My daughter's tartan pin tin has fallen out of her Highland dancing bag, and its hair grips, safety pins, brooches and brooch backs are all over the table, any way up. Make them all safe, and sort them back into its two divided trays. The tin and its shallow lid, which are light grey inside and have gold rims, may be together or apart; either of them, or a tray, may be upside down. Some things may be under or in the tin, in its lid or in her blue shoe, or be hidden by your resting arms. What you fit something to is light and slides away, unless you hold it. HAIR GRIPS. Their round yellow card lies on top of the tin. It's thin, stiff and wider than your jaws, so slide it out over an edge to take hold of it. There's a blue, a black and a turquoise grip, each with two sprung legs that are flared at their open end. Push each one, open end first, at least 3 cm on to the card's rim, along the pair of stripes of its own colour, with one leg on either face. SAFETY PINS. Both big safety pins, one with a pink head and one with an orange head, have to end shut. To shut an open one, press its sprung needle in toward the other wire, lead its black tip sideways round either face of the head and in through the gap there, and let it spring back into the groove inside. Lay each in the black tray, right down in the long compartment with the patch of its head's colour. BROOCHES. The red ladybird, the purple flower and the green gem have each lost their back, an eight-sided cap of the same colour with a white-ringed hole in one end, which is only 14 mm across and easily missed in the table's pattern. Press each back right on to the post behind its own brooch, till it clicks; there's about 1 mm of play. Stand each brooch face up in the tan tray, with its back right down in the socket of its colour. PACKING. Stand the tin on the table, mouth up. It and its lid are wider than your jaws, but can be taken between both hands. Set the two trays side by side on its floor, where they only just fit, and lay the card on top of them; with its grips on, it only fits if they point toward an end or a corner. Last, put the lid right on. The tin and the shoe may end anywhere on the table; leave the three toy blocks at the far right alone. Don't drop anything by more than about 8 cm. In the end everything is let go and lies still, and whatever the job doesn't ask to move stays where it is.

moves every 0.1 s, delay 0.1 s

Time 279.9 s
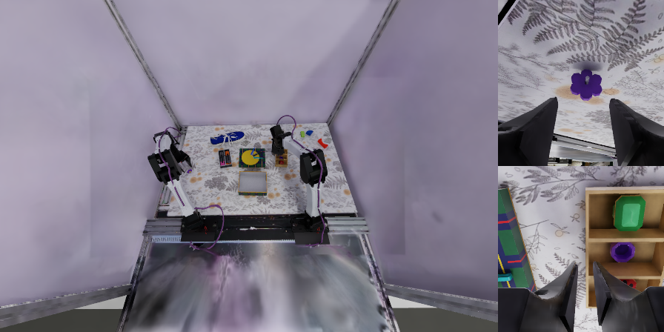C560 R543731407505590542600499492017 L397731381512598487567502575049

R503520502
R503518502
R503517501
R503517500498501499500
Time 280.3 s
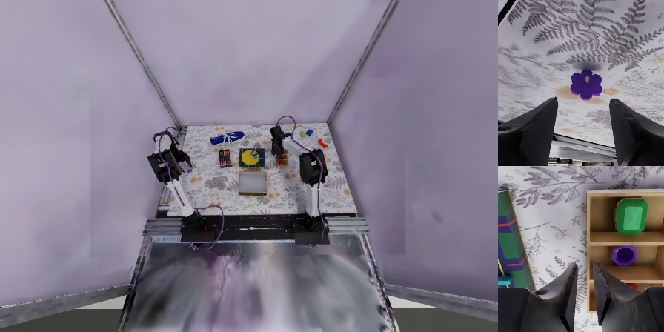C560 R543732407504590543600499492017 L397731381512598487567501574049

R503517500497501498500
R503517500497501498500
R503513501
R503509501
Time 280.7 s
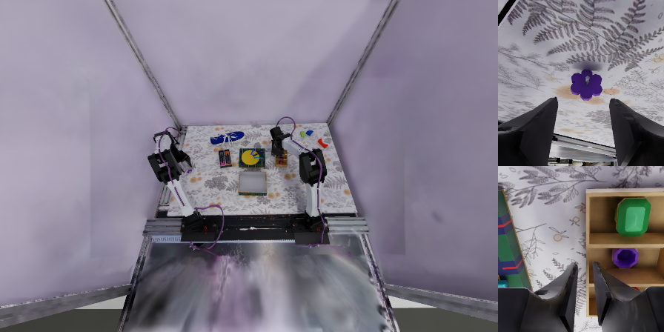C560 R543735406505591541600498492017 L397731381512598487567501574049

R502502503
R501497503
R501496503
R500496503
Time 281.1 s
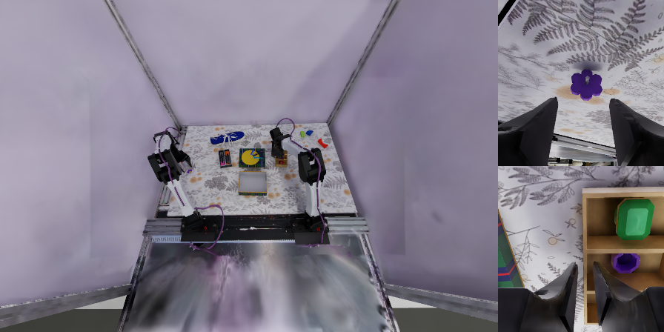C560 R543737406506591540600497492017 L397731381512598487567501574049

R500496503
R500497502
R499497502
R499497502
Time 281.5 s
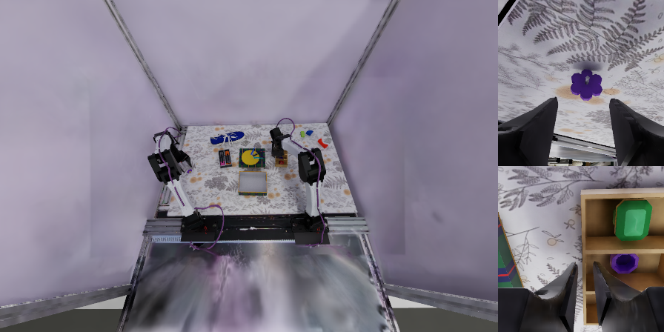C560 R543736407506591541600497492017 L397731381512598487567501574049

R499497502
R499498501
hold
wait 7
R500501499500500500483
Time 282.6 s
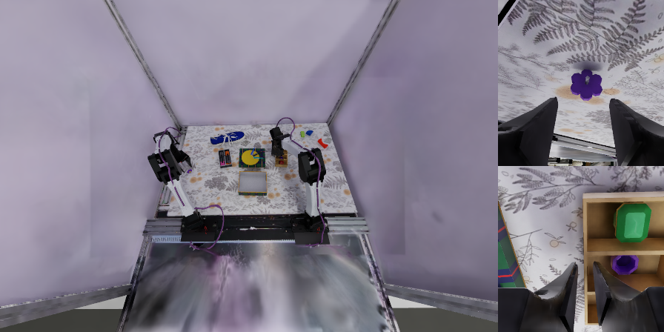C560 R543736407506591541600497492017 L397731381512598487567501574049

R500501499500500500483
R501501499500500500491
hold
hold
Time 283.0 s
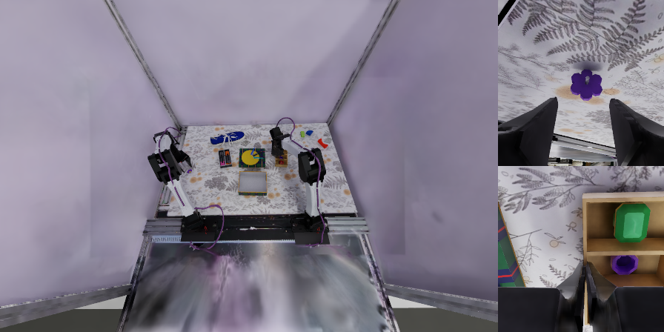C560 R543736407506591541600497491003 L397731381512598487567501574049

hold
R500495499 L502494499506500506500
R500489499 L504488498512501511500
R494477492 L505486496516501515500
R487466485499499501498 L504479500519501518500
R484459481 L500480506520500518500
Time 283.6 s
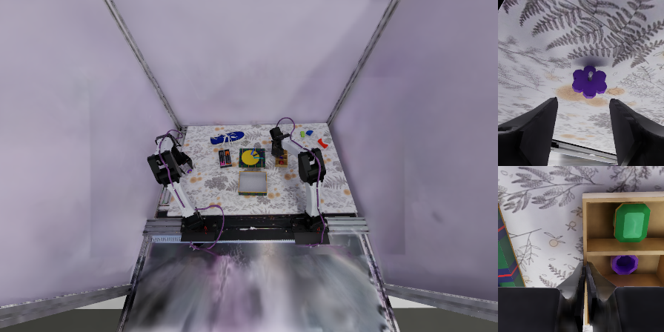C560 R543736407507591540600497492003 L399731378507600493568500573049

R478452475499499501498 L498488505518499518500
R472448473 L497495502517498517500
R474451474502500502498 L497496501515498516500
R474456471501500502498 L497494503517499517500
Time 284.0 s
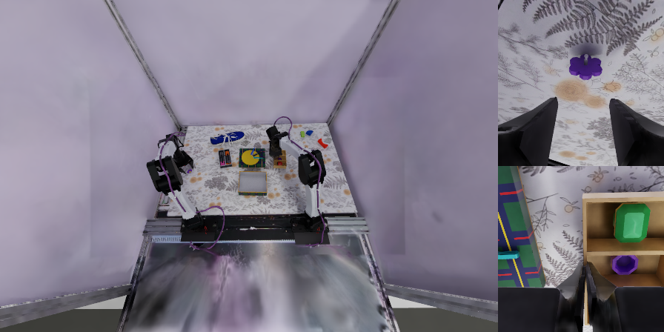C560 R538728400506593537600496494003 L401728377494600508569499572049

R475460469 L497491506519499518500
R477464471 L497493504518498517500
R475465468501501501498 L497493505518498517500
R473465467501501502498 L496493506519497518500
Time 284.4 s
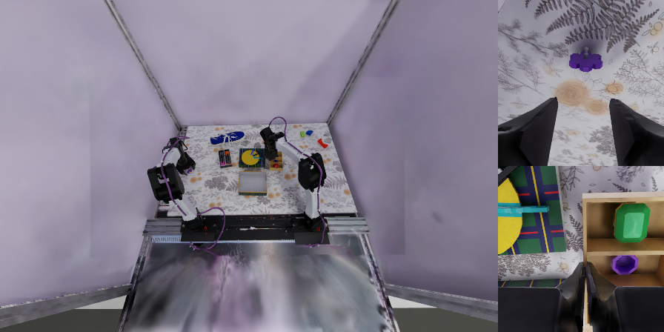C560 R529721390505593535600496497003 L403727375481596522571498570049

R476467469 L496494505518497517500
R475469468501502502498 L496494505519498517500
R474470466501502502498 L494492506520497518500
R476472468501502502498 L494493506520497517500
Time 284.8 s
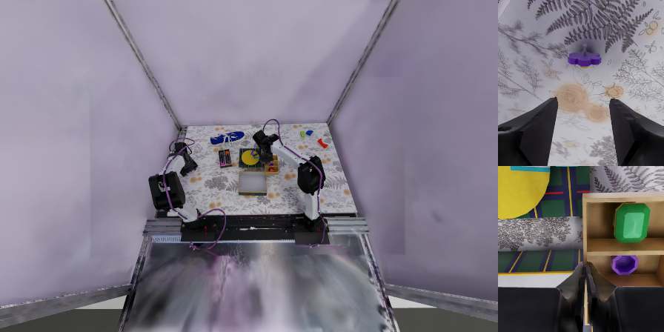C560 R521717380504594534600496499003 L405728373469589534572499569049

R475475466 L495492506520497517500
R474476465501502502498 L495492507521497518500
R477477468501503502498 L494492507520496517500
R475481467500502502498 L494492507521496517500
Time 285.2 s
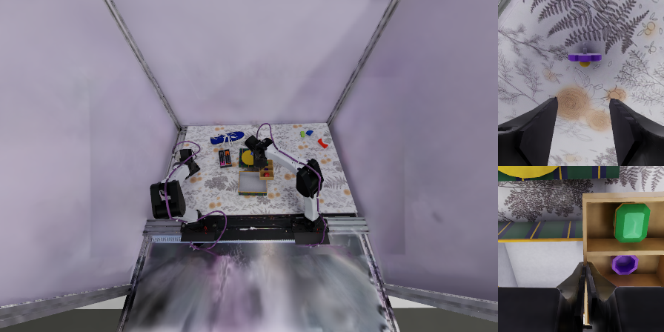C560 R513716371504595532600496500003 L406730372460580544574499568049

R475485466500503502498 L493490508522496517500
R477488468500503501498 L493490507522496516500
R479496471 L494489507521497516500
R483501477500503501498 L493487508521497515500
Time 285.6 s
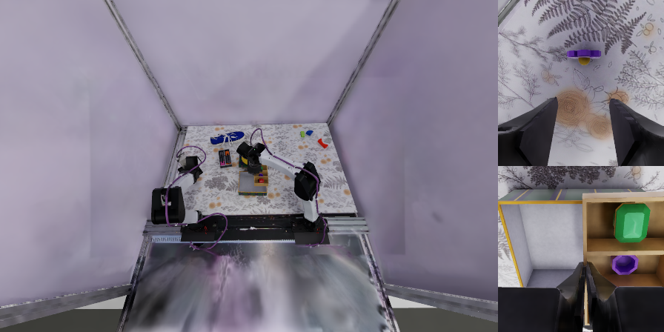C560 R504715361502595531600497502003 L407732371451569554574500567049

R487506482 L493487508519497514500
R491509485 L493486507518496512500
R493511487500502499498 L493484507516496510500
R496509491 L494488506519497513500
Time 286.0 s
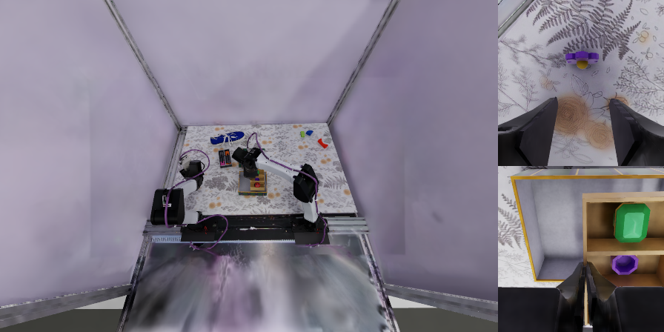C560 R500716355501595531600499501003 L407732372445556562575499567049

R498505495 L494493503521497516500
R500504497 L494495502518497515500
R502504497 L492492505518497513500
R502504497 L491483511520496512500
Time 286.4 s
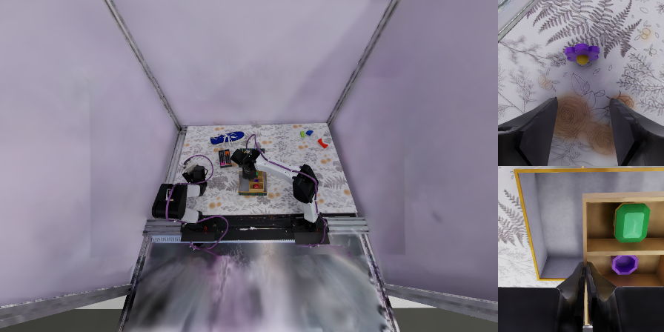C560 R499717355500595531600499501003 L407736371441545567576502565049

R502504497 L492484510521497512500
R502504497 L493489506519497512500
R502504497 L493484505518497509500
R502503498 L494482503514497505500
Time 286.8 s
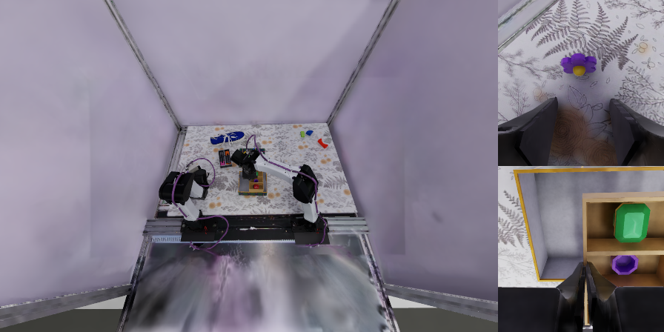C560 R498717355501595532600499500003 L406737374437531572576502565049

R502502499 L496482499510498503500
R502501499 L496483498508497502500
R502500499 L496487496506497502500
R502499499 L496490495505497501500
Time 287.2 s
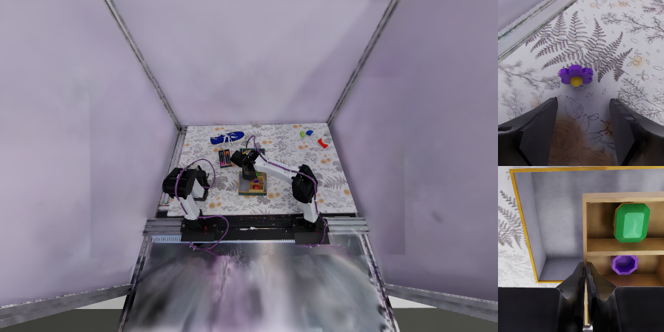C560 R499718354502595532600498499003 L405735375437524573576500565049

L497491496504498501500
L499492498504498500500
L500494500503499500500
L501496501
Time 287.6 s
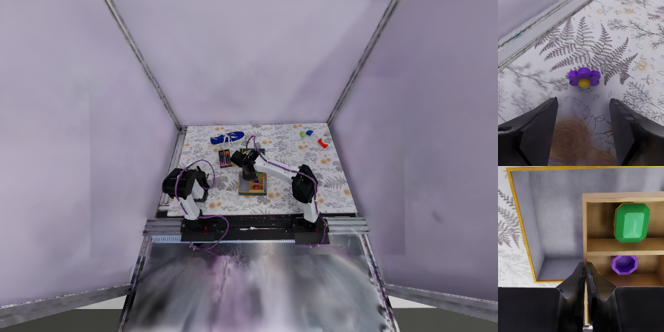C560 R499718354503595531600497499003 L404733374434521573574499567049

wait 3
L501502500
L501502500
L500502500
L500502500
L500502500
L500502500
L500502500
R500502503
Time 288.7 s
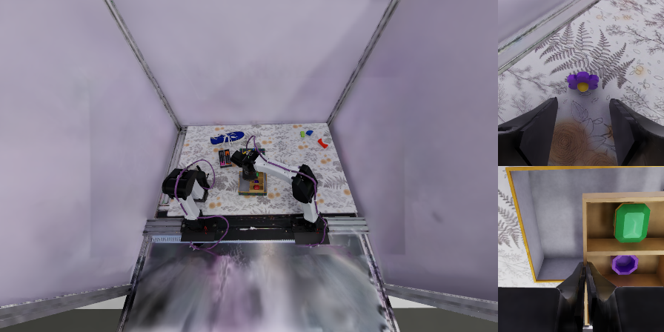C560 R499718354503595531600497499003 L404732374434520573574498567049

R501504506
R500505506
R499507507
R499508509500500502498
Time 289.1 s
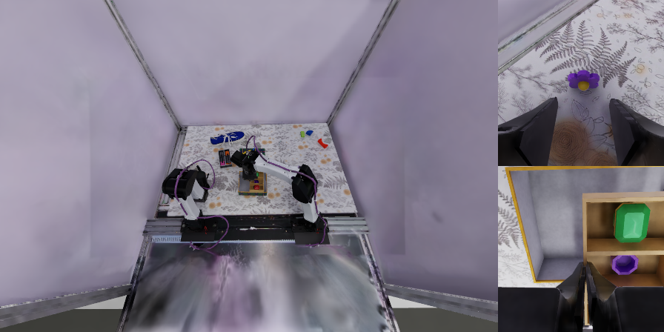C560 R499718354503595531600497499003 L404733374434521572574499567049

R499509509
R499511509
R497510509
R496510507
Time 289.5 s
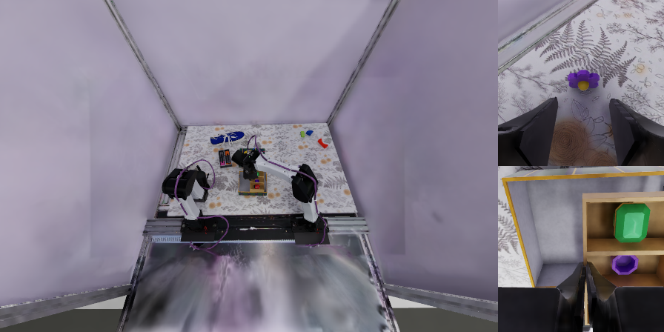C560 R500719356503595532600498498003 L404733374434521573574499567049

R497509506
R497509504
R498508503
R497508502
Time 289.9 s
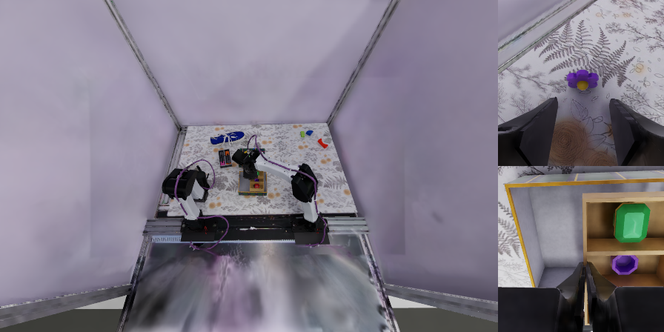C560 R500720357502595532600498498003 L405733374435521573574499567049

R498508502
R498507502
R498504501
R498501500
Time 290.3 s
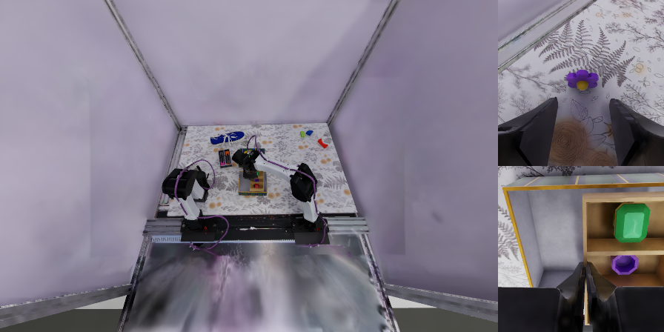C560 R500722358502595531600498499003 L405733374435521573574498567049

R498499500
hold
hold
hold
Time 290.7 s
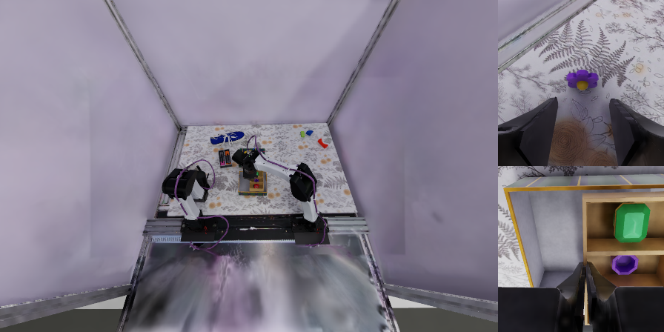C560 R499722358501595531600499499003 L405733374435521573574498567049

R500499502
R500500504
R499500506
R499501508500501500498
R498500509
R497498510501502501498
R496496510502502502498
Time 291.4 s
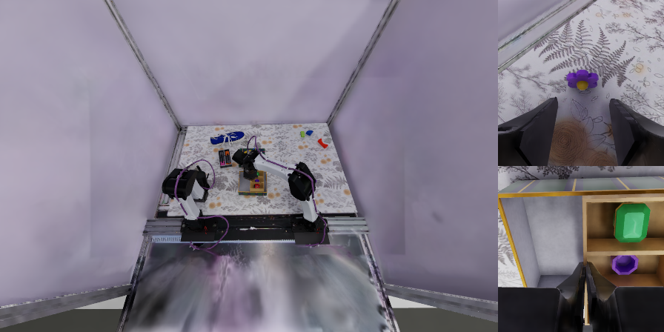C560 R500724358503596529600497499003 L405733374435521573574498567049

R496496510
R496498510502502501498
R495500510
R495501510501502500498
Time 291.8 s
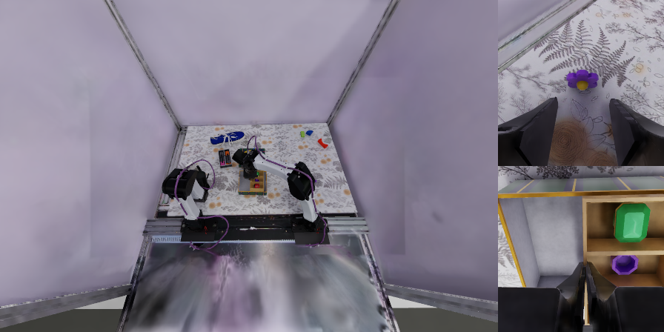C560 R500725359504596529600497498003 L405733374435521573574498567049

R496500510
R496497510
R497497508
R497497508
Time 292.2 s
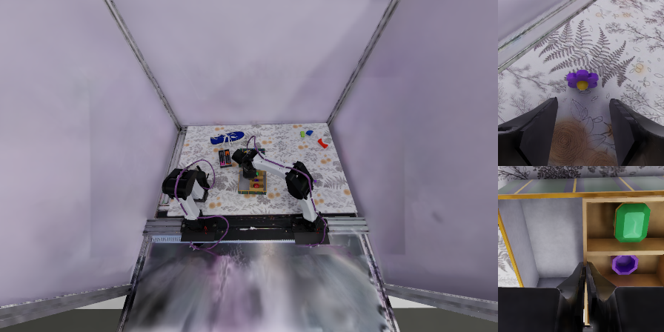C560 R499726360504596528600496498003 L405733374435521573574498567049

R497497508
R497497508
R498497506
R499497504
R499497503
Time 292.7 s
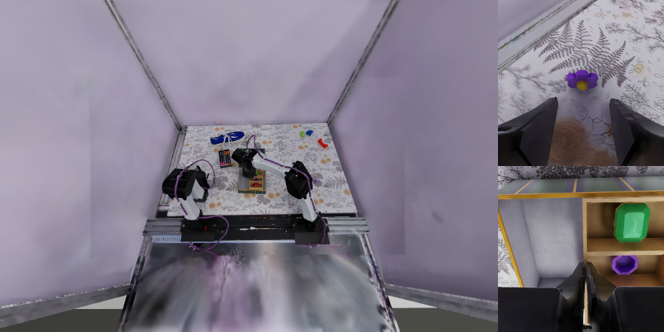C560 R499726361504596528600497497003 L405733374435521573574498567049

R499497502
R499497502
R500498502
R500498501
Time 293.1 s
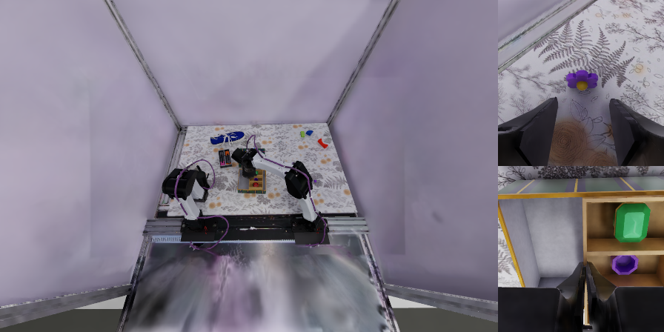C560 R499726361504596529600497497003 L405733374435521573574498567049

hold
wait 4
R499501499504500501498
R499503498507500501498
R499505497510499502498
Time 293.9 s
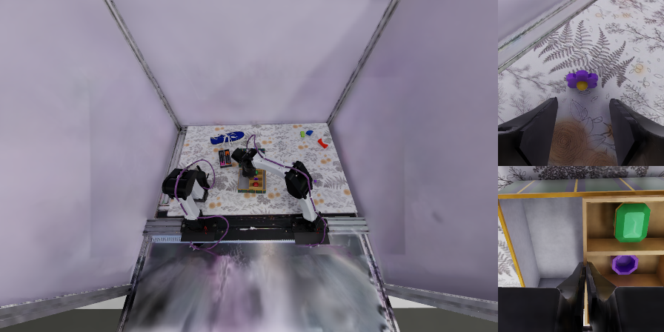C560 R499726362504595531600497497003 L405733374435521573574498567049

R501504495512499502498
R500504495509499503498
R500505497506500503498
R499503497503500503498
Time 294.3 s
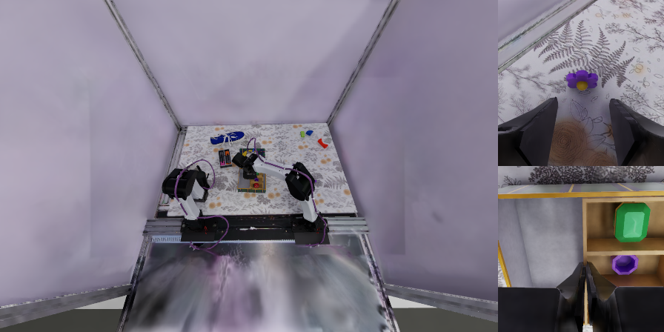C560 R499729363504592539600497497003 L405733374435521573574498567049

R501506496
R502507495
R503508495
R503506495
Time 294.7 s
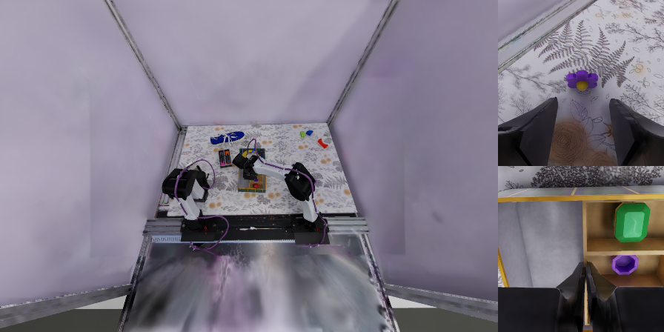C560 R499732363503591541600498496003 L405733374435521573574498567049

R503505494
R503507494
R503509493
R504509493
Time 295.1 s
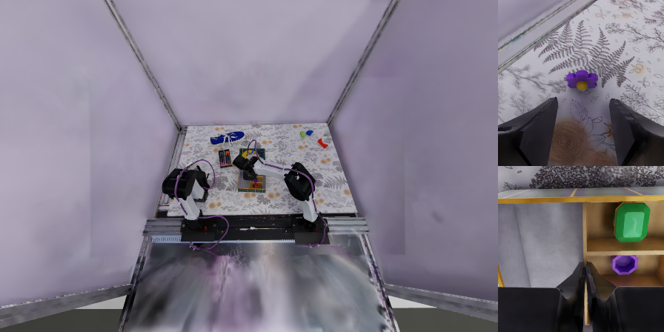C560 R499733363502591542600499496003 L405733374435521573574498567049

R504507493
R504505493
R504504493
R504504493
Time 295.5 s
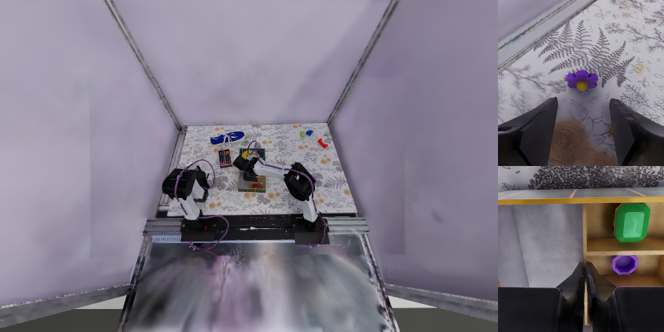C560 R499734363502591542600500496003 L405733374435521573574498567049

R504504492
R504504492
R504503493
R504503494
R504504494
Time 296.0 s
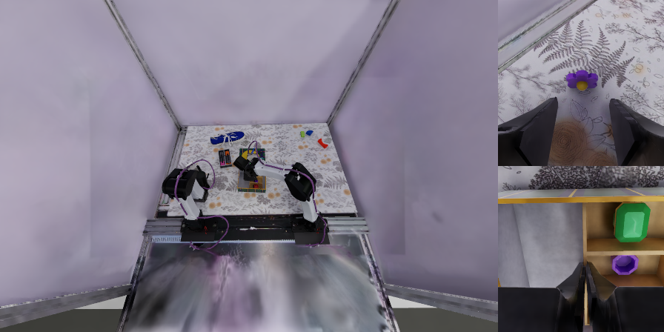C560 R499734363501590543600501496003 L405733374435521573574498567049

R504504494498500498498
R504504494498500498498
R504504495
R503503496
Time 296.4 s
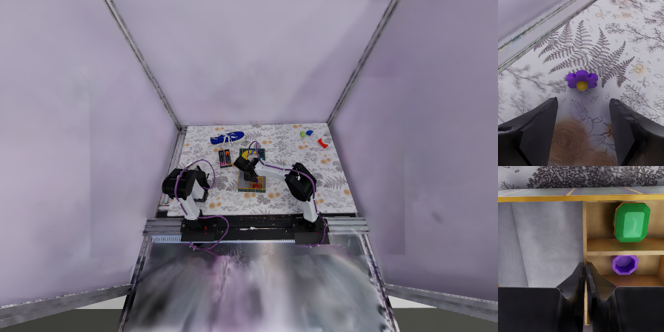C560 R499734363501590543600501496003 L405733374435521573574498567049

R503503496
R502503496
R502502497
R501502497
R501502498
R501502498
R500502498
R500502499
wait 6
R500501499499500500514
R500501499499500500508
R504501499499500500506
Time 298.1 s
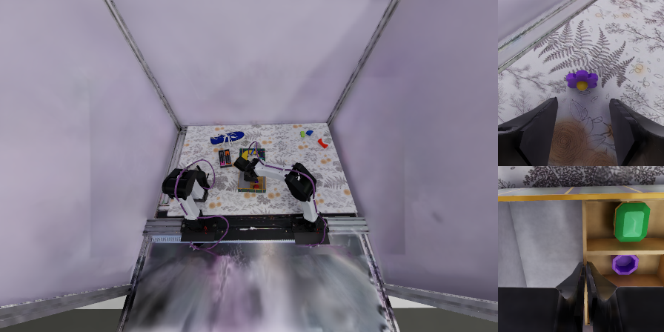C560 R501735361504592540600498496013 L405733374435521573574498567049

R504499504501500501500
R506498505
R507496506502501501500
R507494505
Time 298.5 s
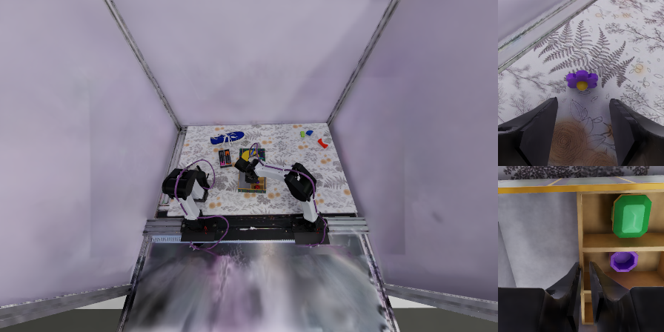C560 R502737360504592539600497496010 L405733374435521573574498567049

R507491506502501501500
R509490507
R510489507503501501500
R508488507503501501500
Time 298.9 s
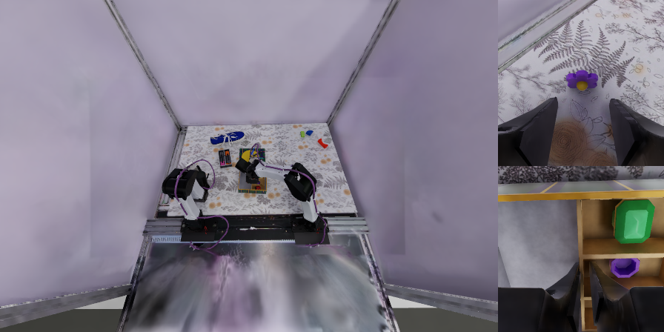C560 R504739360505592538600496495010 L405733374435521573574498567049

R505487508503501502500
R502486508504500502500
R502486508504500502500
R502486508504500502500
R502486508504500502500
R501487508504500502500
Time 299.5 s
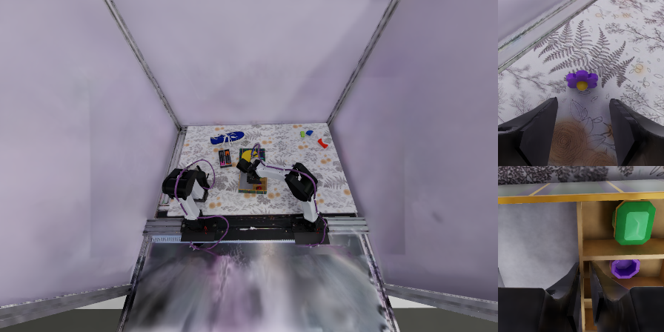C560 R506738359506593537600496494010 L405733374435521573574498567049

R499488508504500502500
R498491508503500501500
R498495506
R498498505
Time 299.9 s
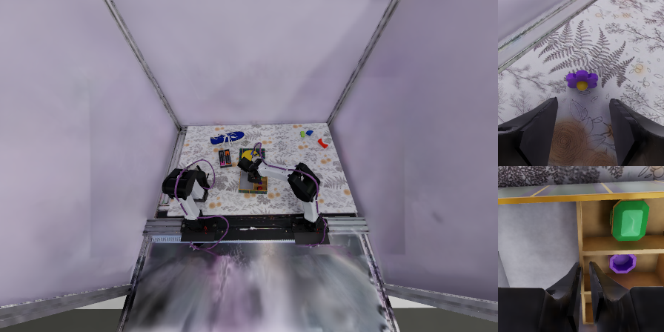C560 R506736360505592538600497493010 L405733374435521573574498567049

R498498505
R498498505
R498498505
R497498504
R497499503
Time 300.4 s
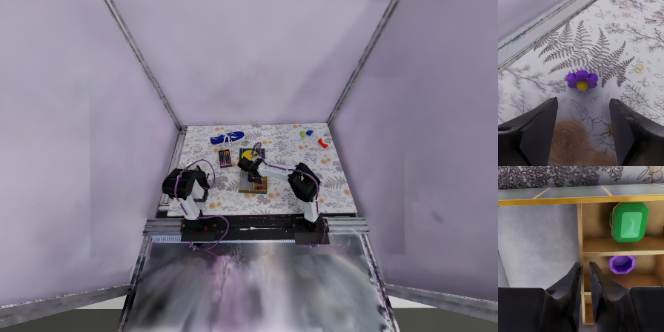C560 R506735361506592540600497493010 L405733374435521573574498567049

R497501500
R498503498
R499504498
R499504498
R499504498
R499503498
R499503498
R499503498
R499503498
R499503498
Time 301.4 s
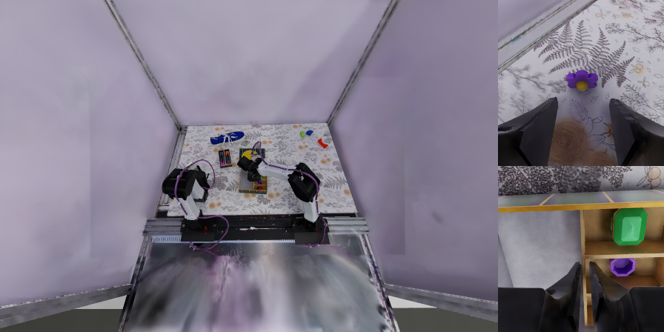C560 R506735362506591540600497493010 L405733374435521573574498567049

R499502498
hold
hold
hold
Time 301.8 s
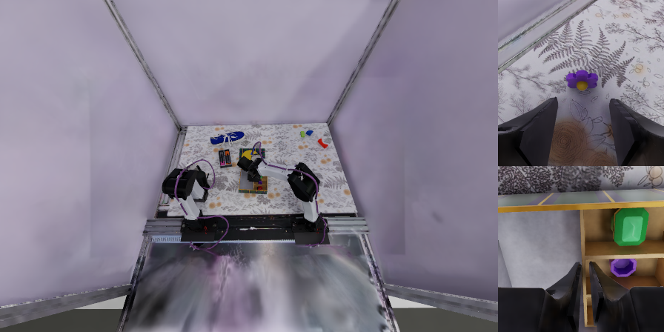C560 R506735361506591540600497493010 L405733374435521573574498567049

R497500499
R495500499500499501500
R495493499
R496485500
R497472500
R499464499
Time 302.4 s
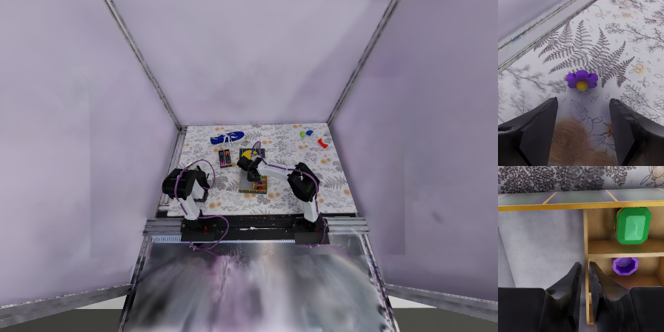C560 R505733362505592540600498493010 L405733374435521573574498567049

R501455498
R502448497
R518457496 L498503502
R535468495 L495505503
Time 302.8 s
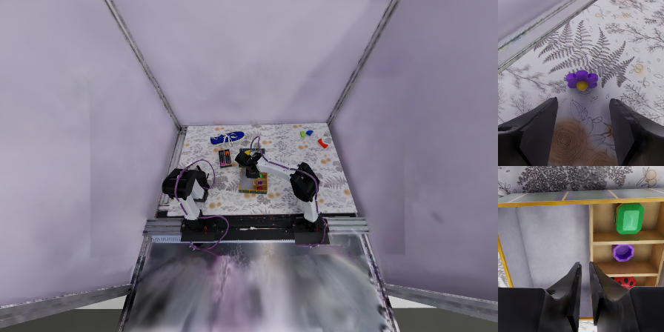C560 R503725363505592539600497494010 L405733374435521573574498567049

R550480493 L493507506500499500500
R543487495 L494504506
R541493498501500499500 L496501508
R538497498 L497500508
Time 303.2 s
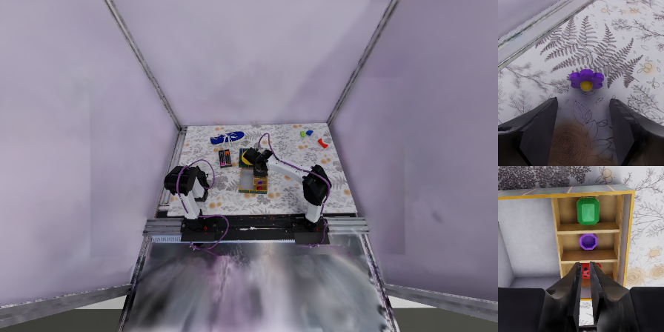C560 R515719362505592539600498492010 L403735375433522571573499569049

R546501496502498499500 L496501508
R535497500503499501500 L497500507
R532494503506498502540 L497499506
R532496503507497502540 L498499506
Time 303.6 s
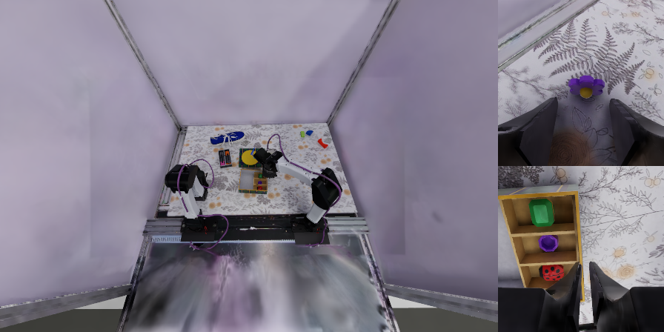C560 R527720360508592538600495492015 L401736376433521571572498569049

R541501500506497501529 L497499507
R533498502506499501500 L498500506
R531497504507498502500 L498500506
R531499504508497502500 L498500506
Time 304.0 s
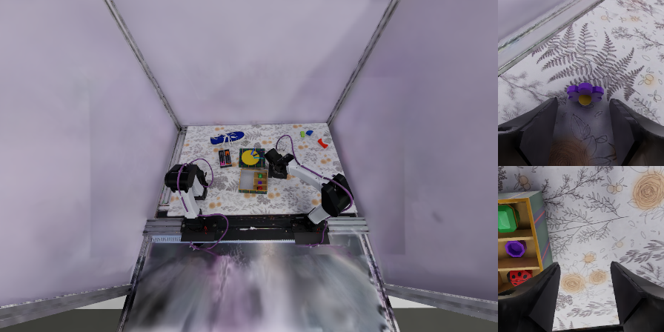C560 R539720360508591541600496491049 L400736378433521571572497569049

R541503501507497501500 L497501506
R532500503507498501500 L498500505
R530499504508497501500 L499500503
R530501505508496501500 L500500502
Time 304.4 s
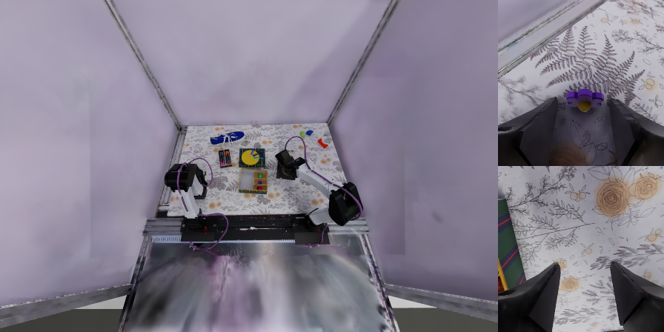C560 R550721360508589545599496490049 L399736379433521571572497569049

R539505502508496500500 L500500502
R531502503507498500500 L500500502
R529501504509496500500 L500499502
R530502505509495500500
